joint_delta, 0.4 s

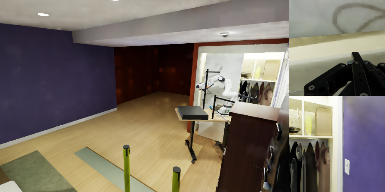R joints 93 32 43 -102 -106 102 34, 701 292 369, 85 -46 -25, -21 14 -97, 0. Camera -2634 1396 1067, 96 5 -26, 5 -100 0

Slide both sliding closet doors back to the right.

R505522473527435505497499
